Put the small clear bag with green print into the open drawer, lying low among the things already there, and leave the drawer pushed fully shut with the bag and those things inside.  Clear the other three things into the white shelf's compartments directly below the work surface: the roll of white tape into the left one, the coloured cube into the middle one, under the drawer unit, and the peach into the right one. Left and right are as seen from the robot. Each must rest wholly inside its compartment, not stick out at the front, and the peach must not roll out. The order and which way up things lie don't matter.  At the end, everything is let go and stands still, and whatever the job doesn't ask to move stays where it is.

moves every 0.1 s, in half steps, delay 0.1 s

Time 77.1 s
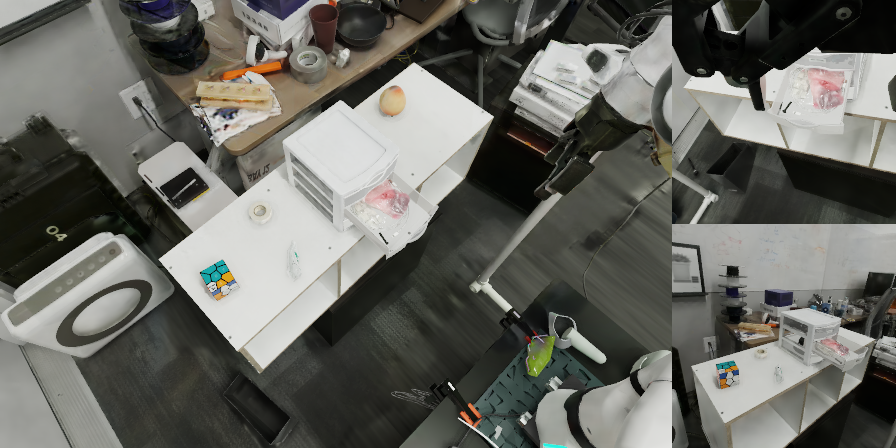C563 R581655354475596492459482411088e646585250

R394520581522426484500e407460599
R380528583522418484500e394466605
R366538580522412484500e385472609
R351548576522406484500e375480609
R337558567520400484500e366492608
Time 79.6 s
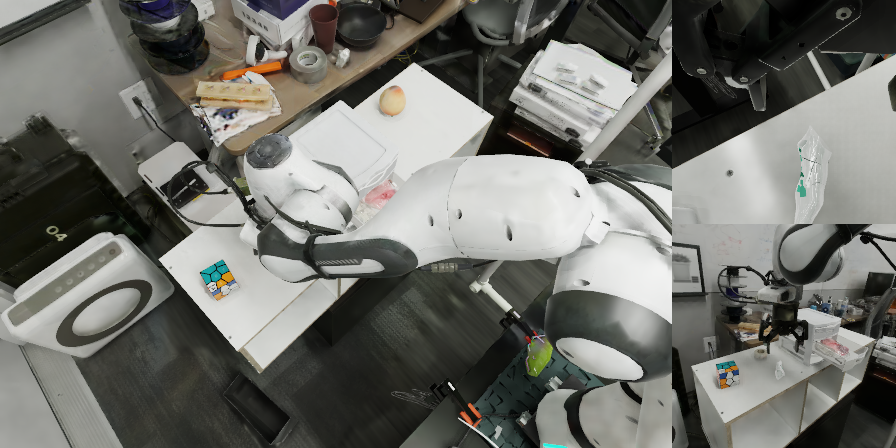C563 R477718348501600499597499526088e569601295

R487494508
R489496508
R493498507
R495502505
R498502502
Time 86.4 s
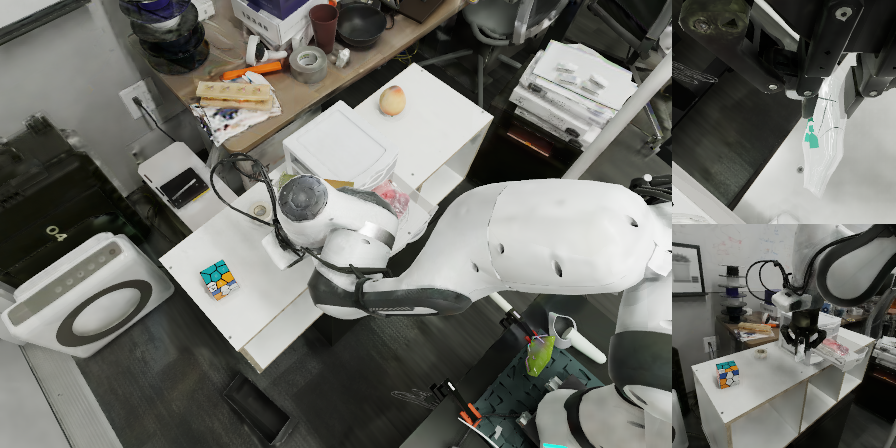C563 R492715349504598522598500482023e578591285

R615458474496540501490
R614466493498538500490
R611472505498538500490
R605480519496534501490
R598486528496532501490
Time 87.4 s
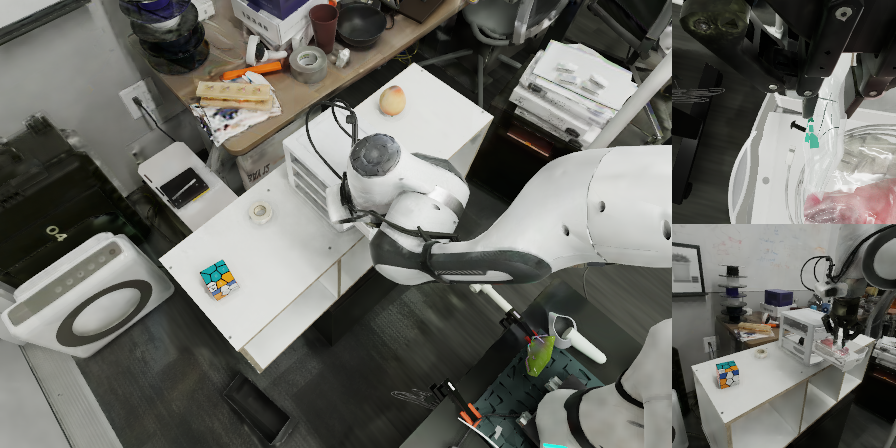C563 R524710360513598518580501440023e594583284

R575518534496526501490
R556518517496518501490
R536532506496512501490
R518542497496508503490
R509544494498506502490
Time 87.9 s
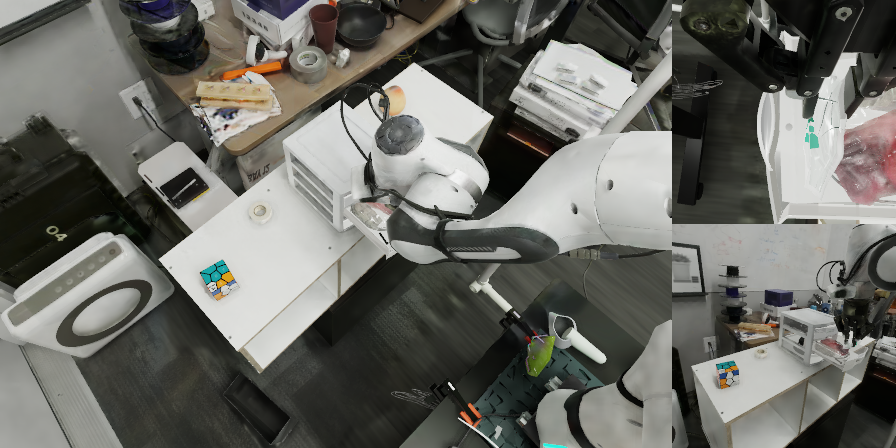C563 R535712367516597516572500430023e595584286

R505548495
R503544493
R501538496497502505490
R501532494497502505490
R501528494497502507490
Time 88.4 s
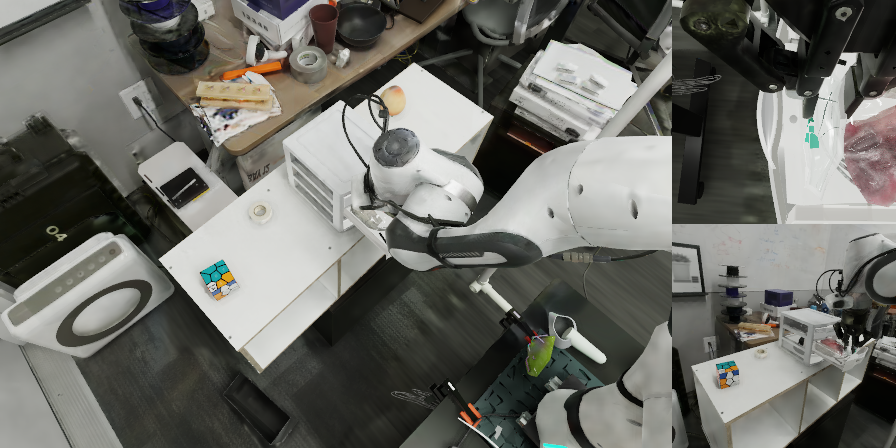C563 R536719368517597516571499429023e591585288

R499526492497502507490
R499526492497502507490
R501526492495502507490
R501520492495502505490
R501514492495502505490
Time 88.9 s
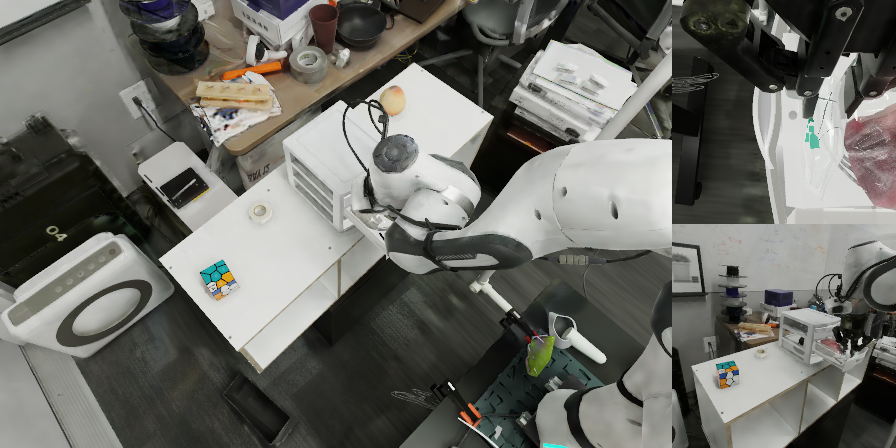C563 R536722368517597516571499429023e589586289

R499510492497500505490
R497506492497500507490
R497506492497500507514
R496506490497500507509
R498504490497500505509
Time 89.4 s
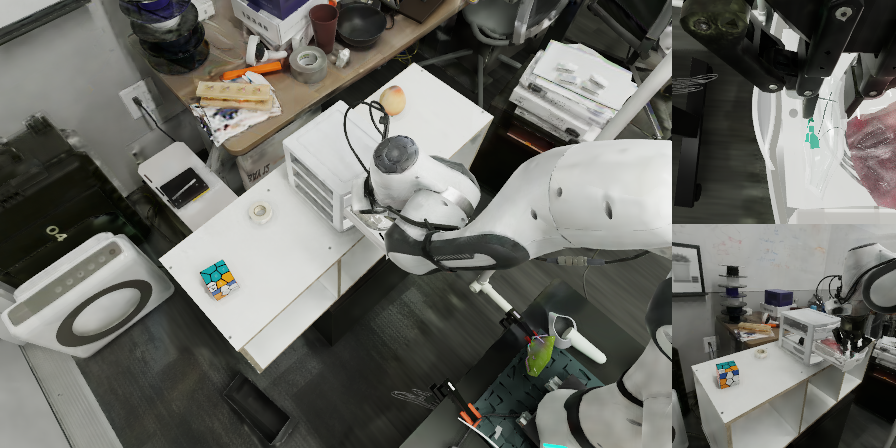C563 R536723368517597516570500428027e588587289

R501504492
R501500494
hold
hold
R500496498
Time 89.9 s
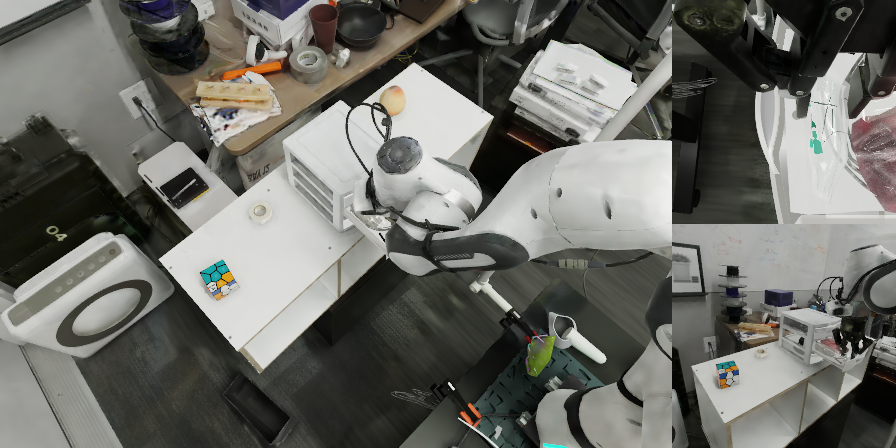C563 R536724367515598515570500429032e589587289

R500496498
R500496498
R500496498
R500496498
hold
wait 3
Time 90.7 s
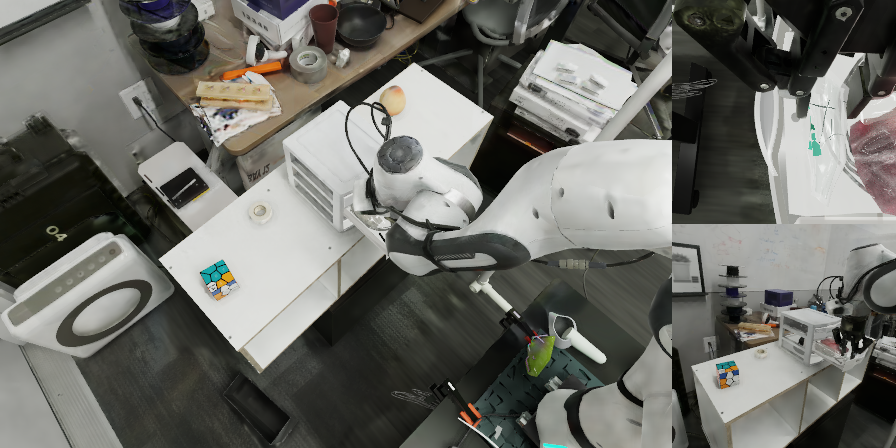C563 R536724367515598515570500429032e589586289

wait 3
R500482500
R500464500
R504434497498504500500
R509408494496508501500
R518414489495522505500
R526428483491536508500
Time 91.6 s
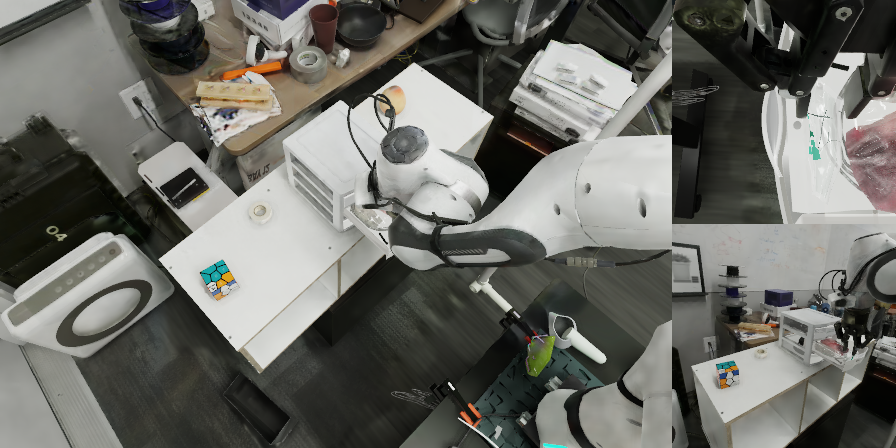C563 R536716366513598513569500427032e594584287

R533456480490548512500
R538480475490554512500
R542496471490556514500
R541502469490556514500
R539502469491556516500
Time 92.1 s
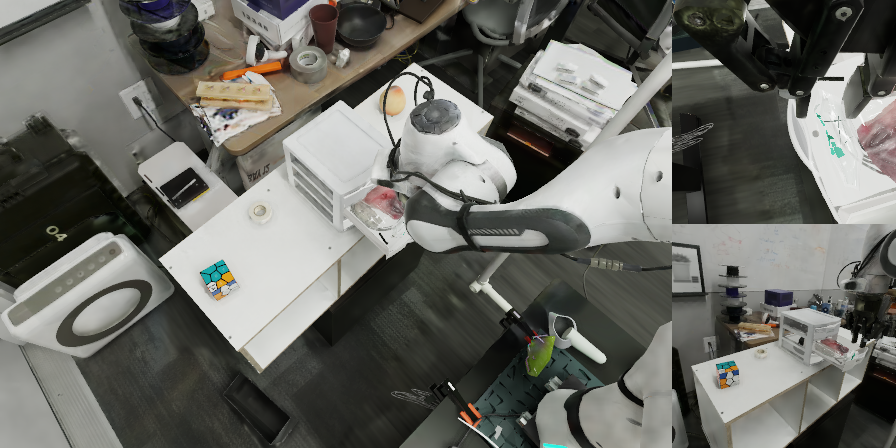C563 R541709362507600504547500412032e604581284

R536500472493556517500
R532500474497556519500
R530500475499558518500
R528504477499558518500
R527506477499558520500
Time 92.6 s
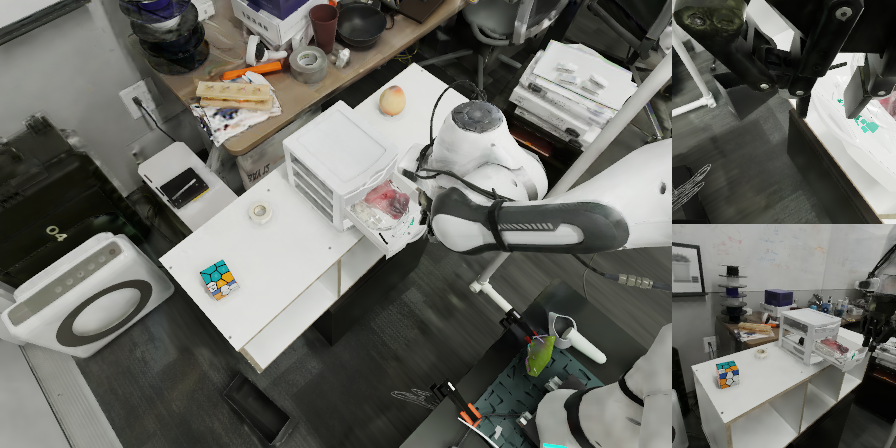C563 R547709357498600499516499401032e612579282

R523510482501558518500
R522512484503558518500
R516518487503558516500
R510520490502558514500
R505528495504560511468
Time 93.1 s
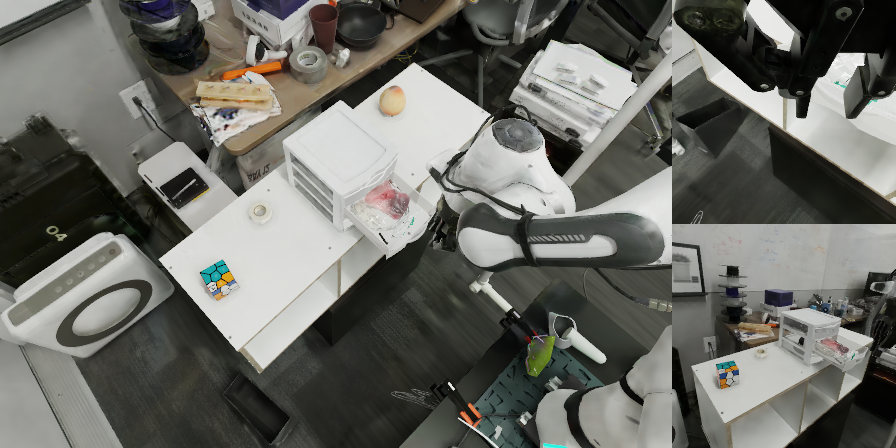C563 R551712354487599502482500402032e619579279

R500532500504560511468
R495536505506560509471
R492540512506558509481
R484542523505554507492
R475542533505550507500
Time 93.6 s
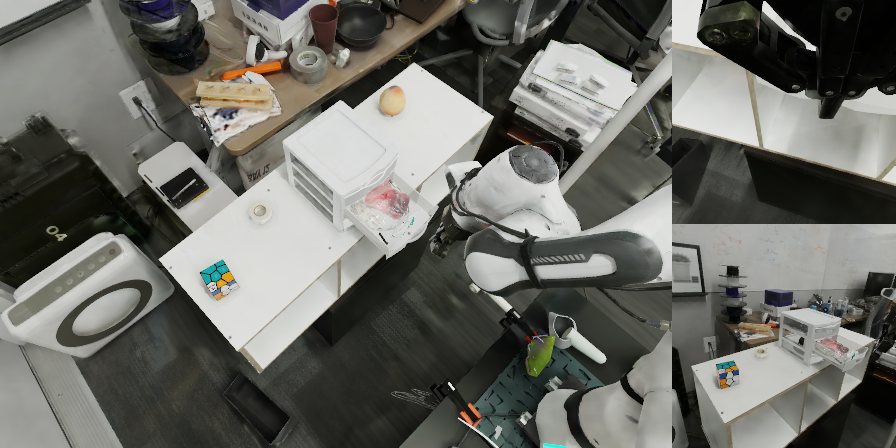C563 R551716354481598511449499414000e619579278

R462534549507542505500
R450528561507534505500
R439522571509528505500
R430518579509524507500
R425518582511522506500
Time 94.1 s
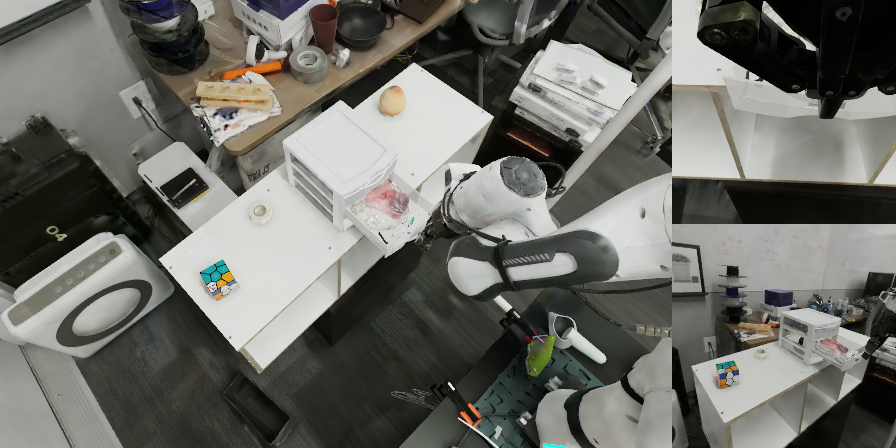C563 R545718360478596519431499427000e610580282

R422518580511520504500
R424520580511518504500
R426522578509518503500
R443522558506514501500
R448524554504510499500
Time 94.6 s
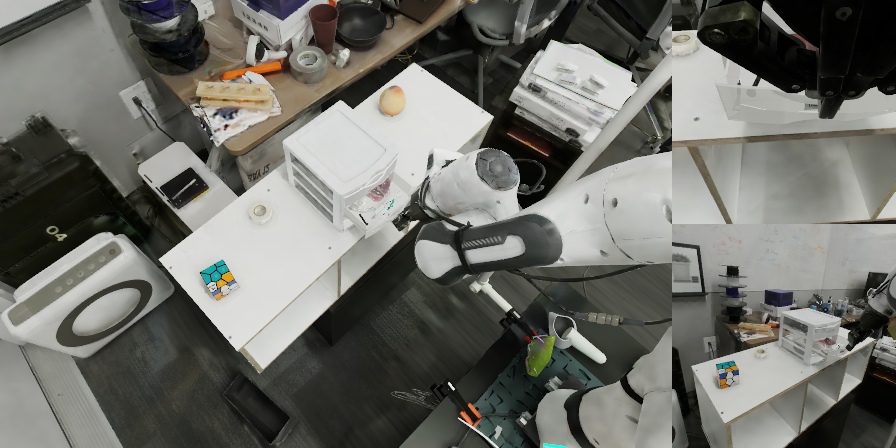C563 R535718371475593527424499435000e599583287

R452522549504506499500
R456518542
R458516542
R462516539
R466514538
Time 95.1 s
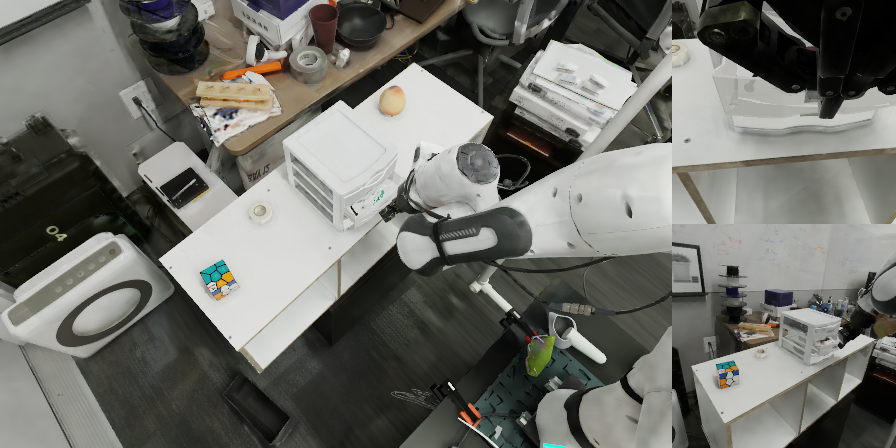C563 R529719376476593529422499437000e594585290

R469516534
R471516531
R471516529
R471516529
R470516527
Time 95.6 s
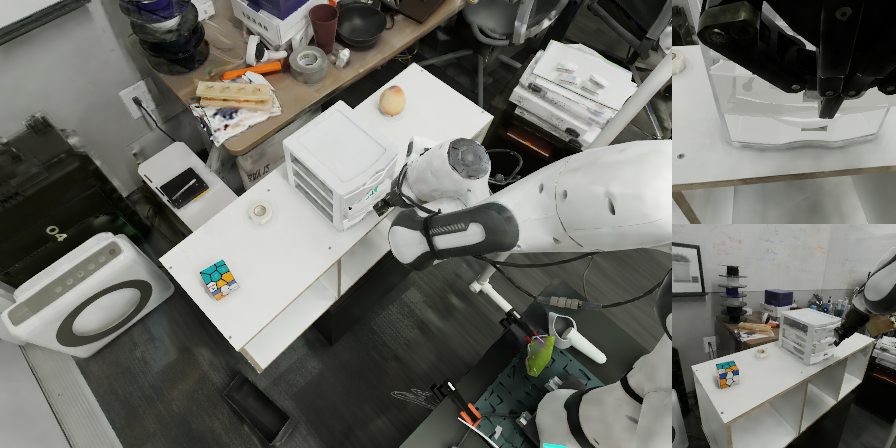C563 R526718380475592530422500437000e591586291

R475518522
R479518518
R484518515
R486516513
R486516511
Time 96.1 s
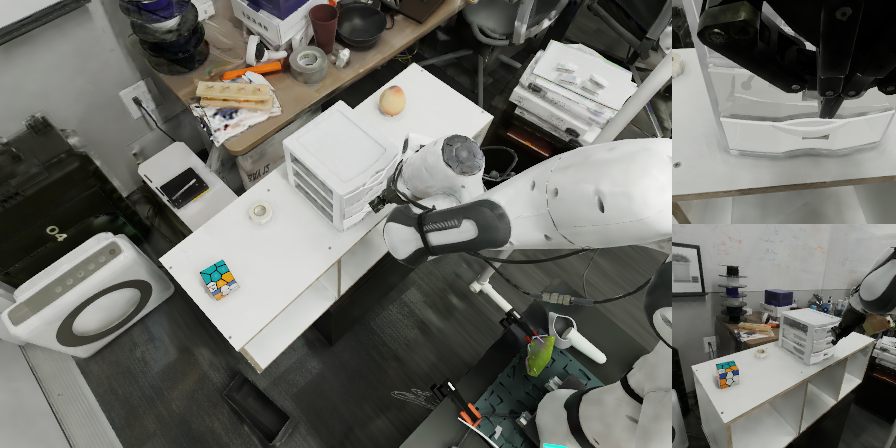C563 R524719382475592531422500437000e589588292

R486516511
R488514510
R489512508
R495506505
R497500505
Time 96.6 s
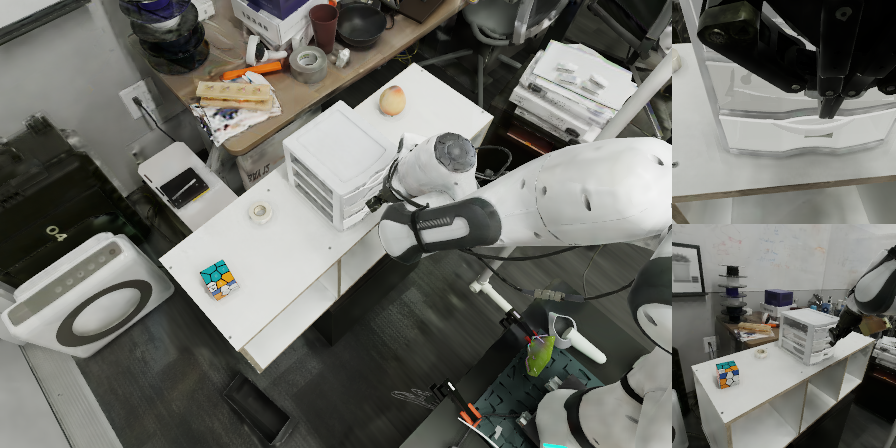C563 R523721383477593529422500438000e587589294

R498494502
R498492500
R498492500
R498492500
R497492505
R493492507
R493492507
R493492507
R495494505
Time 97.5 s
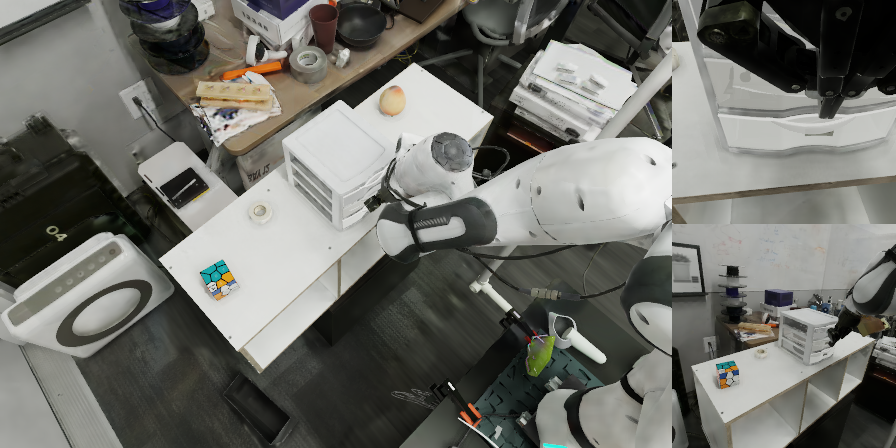C563 R523721383477593529422500438000e586589294

R497494505
R498496502
hold
hold
hold
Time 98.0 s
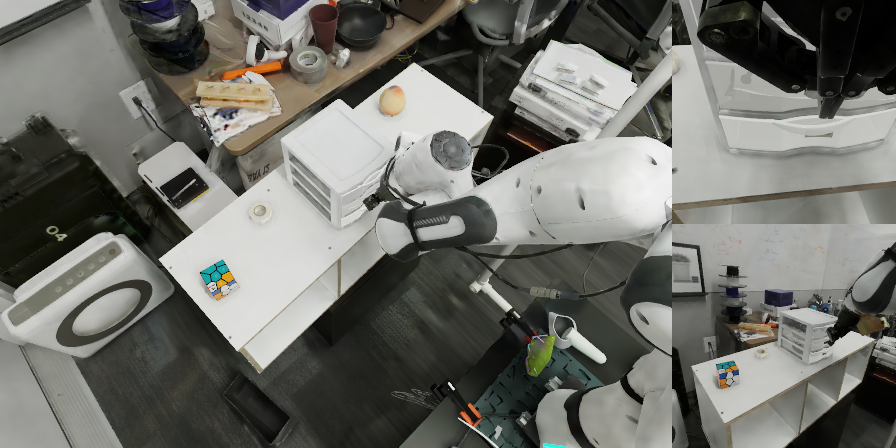C563 R522721384477593529422500438000e586589293

hold
R510496486
R517494471
R525490443
R532486417500502500500
R517488398502504500500
R501492386502506500500
R474498393502506502540
R457502404502508502540
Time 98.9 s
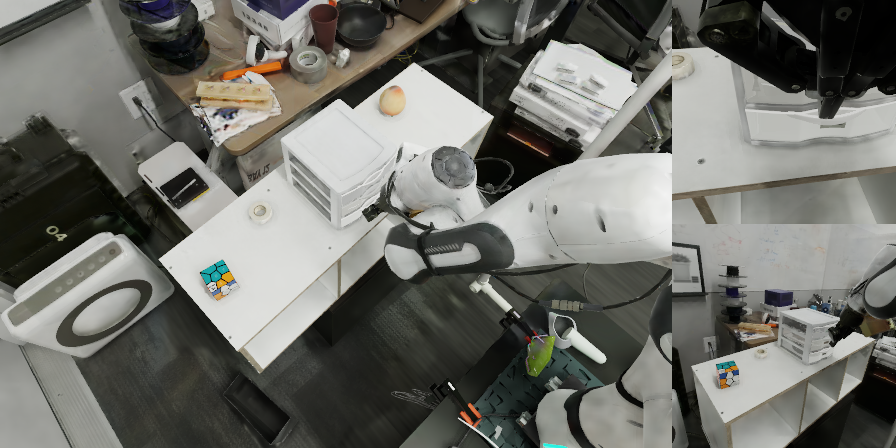C563 R521718374477592531420500441001e588586287

R448506420502508502540
R444508433504510499540
R442514445504510499540
R440518456506510497540
R432518469508508497535
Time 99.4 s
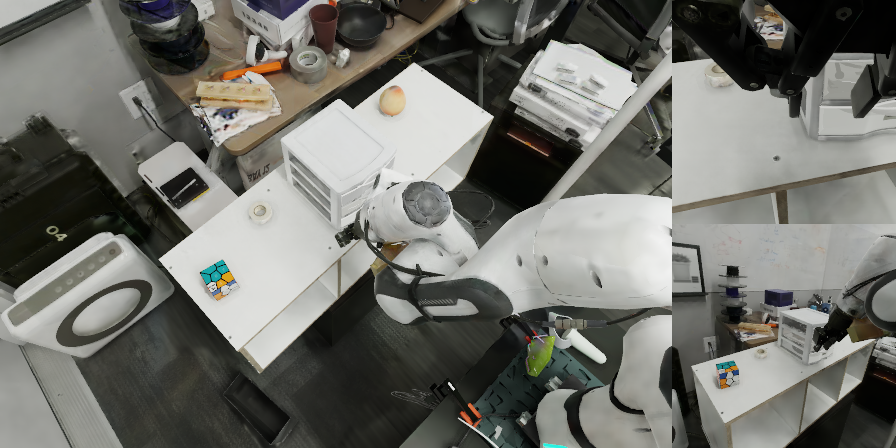C563 R507716360475591533416497446047e584586278

R430518480507510495525
R426520492507510495516
R423522503507510495505
R421522516507508495500
R421526522507506495500
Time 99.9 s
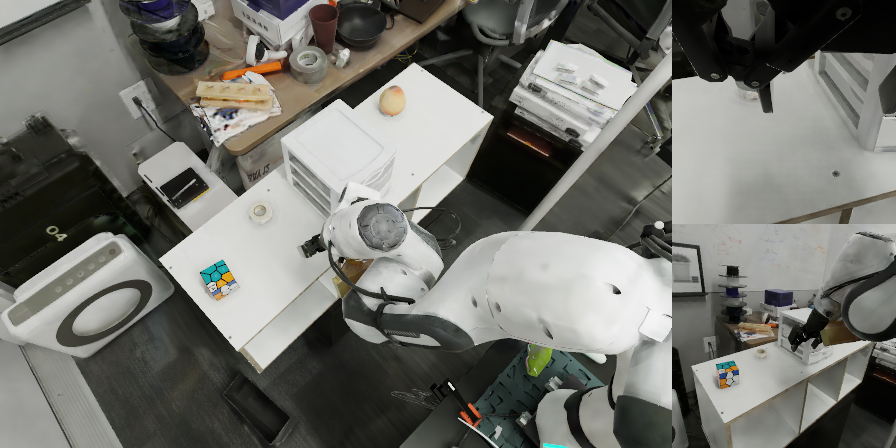C563 R491715356475589537414497450078e574591272

R422528532507506495500
R424532541505504495500
R428534553505504495500
R431534561503504495500
R432532562503502495500
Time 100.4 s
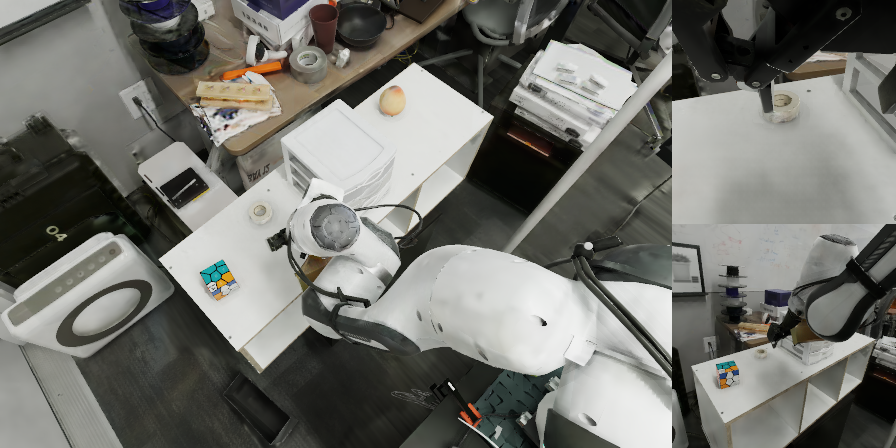C563 R475716362475588541412498452077e563599271

R435532558
R451530545
R460530537503500495500
R467528532
R472526527
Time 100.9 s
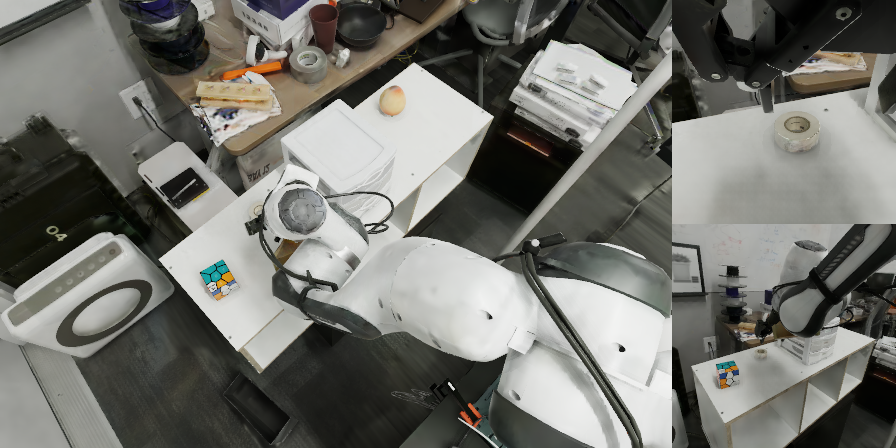C563 R464718371475587543412498453077e555608276

R475524522
R481522519
R490522514
R494522511
R495522509
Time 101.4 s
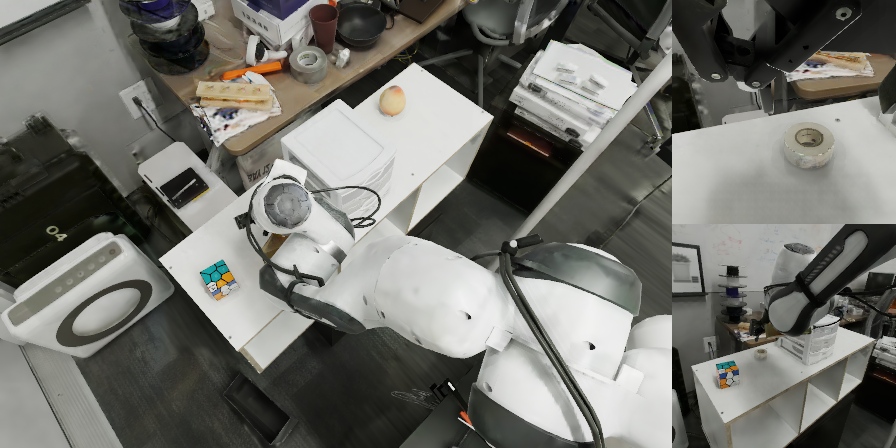C563 R459718375475586544412499453077e552613278

R493522509
R492520512499498496500
R495520509
R499520506
R505522503
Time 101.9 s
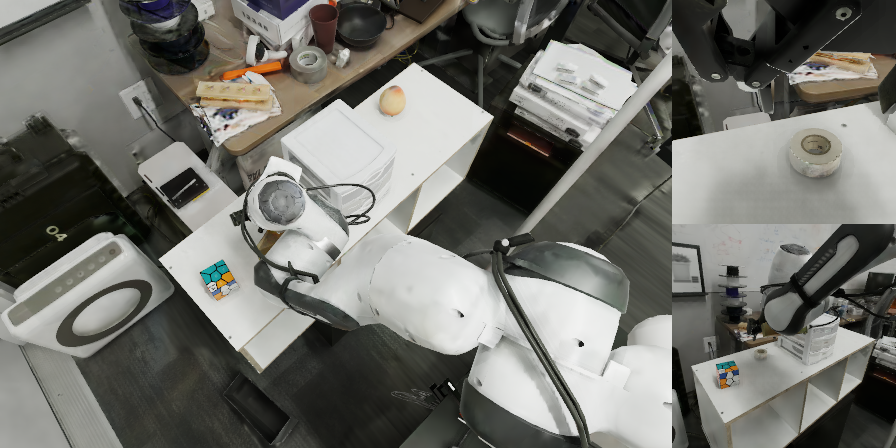C563 R456719376475586544412498453077e551615279

R506520501
R508520499
R510520498
R508516499
R506510501
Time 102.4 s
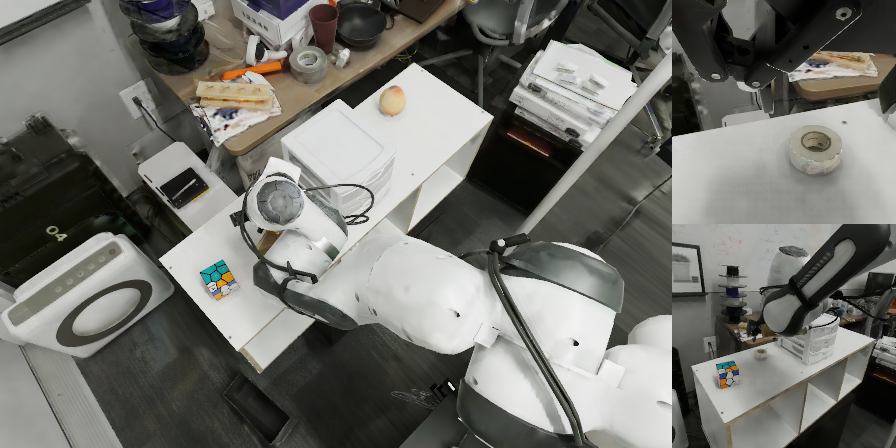C563 R456720377476586544412499453077e550616279

R502504502
hold
hold
hold
hold
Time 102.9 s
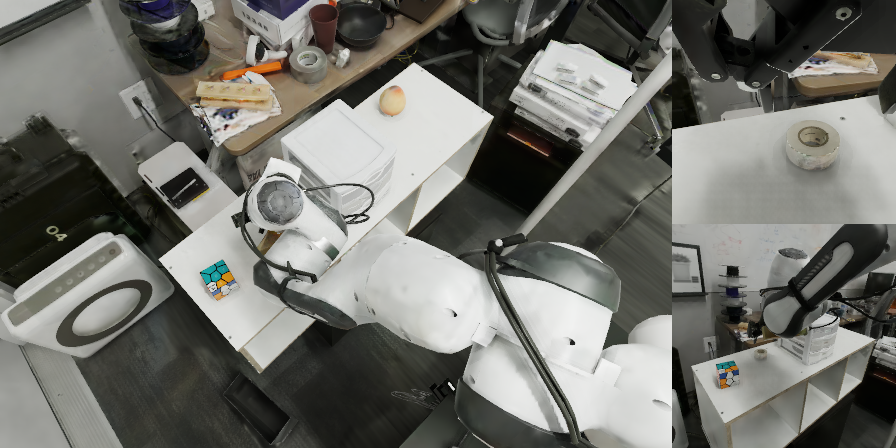C563 R457721377476587544412500452077e550617280

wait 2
R497516507
R494532513
R488552524
R483564531
R481558532
R479552530
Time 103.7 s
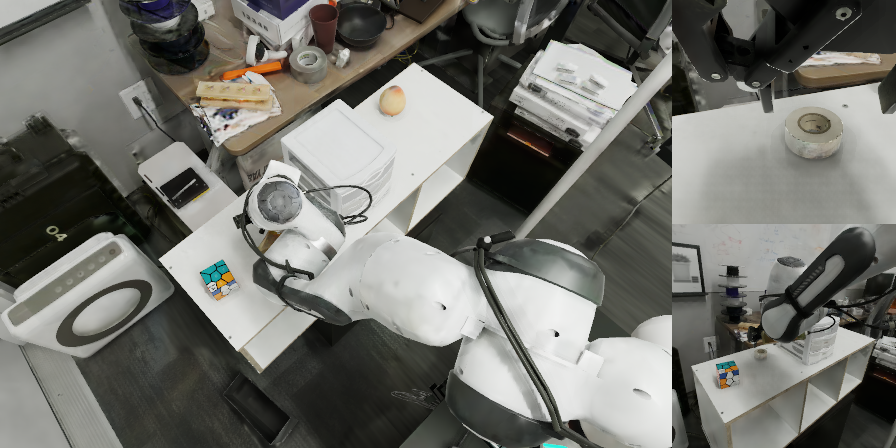C563 R457728379477588542412500453077e548620282

R478542528
R478534524505498503500
R479528522505498503500
R481522519505498503500
R484514515505498503500
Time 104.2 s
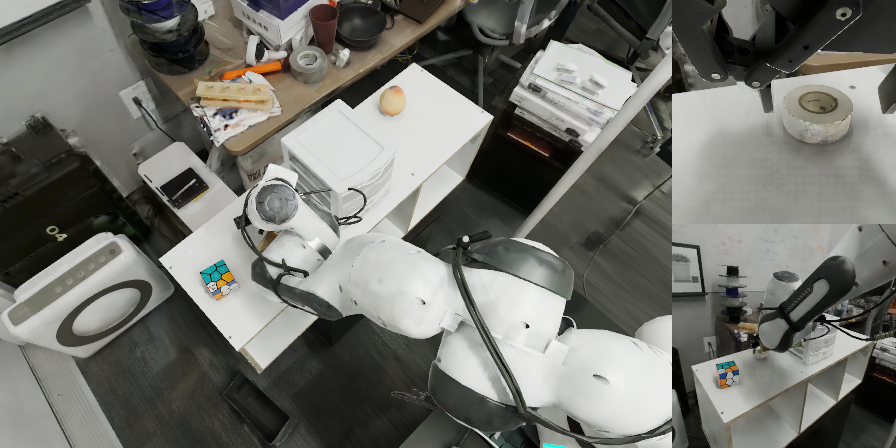C563 R455736382478588542412501453077e546627286

R486512513505498503500
R486512513
R486514513
R486516515
R488514512
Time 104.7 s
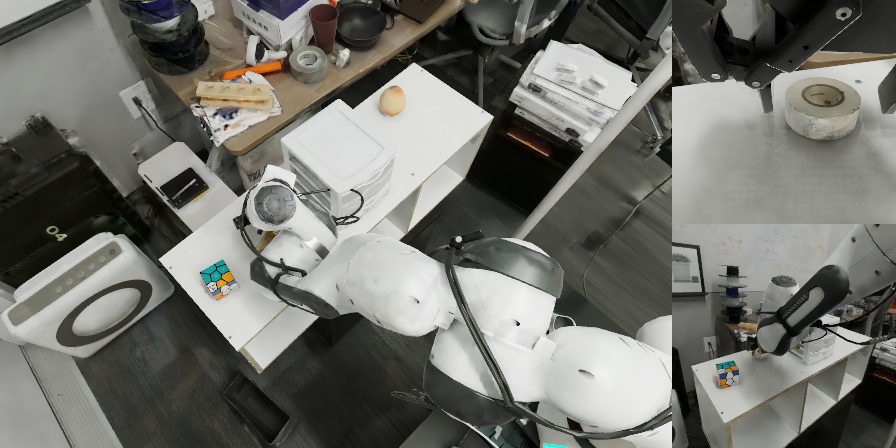C563 R454739384478588542412501453077e545631287

R490508510
R491502508
R491500506
R493498505
R493498505
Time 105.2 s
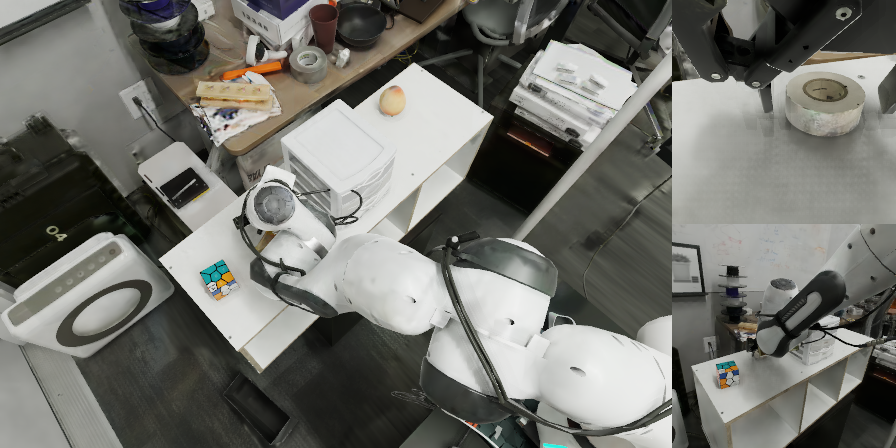C563 R453740385478588543412501452077e544632288

R495498505
R496500503
hold
hold
hold
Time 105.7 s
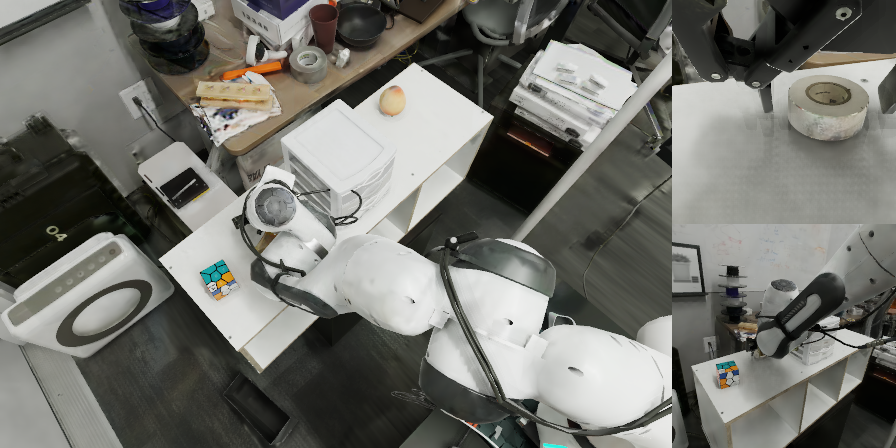C563 R452740385476587544412500452077e544633288

hold
hold
R500498500500500500460
R500500500500500500460
R500500500500500500460
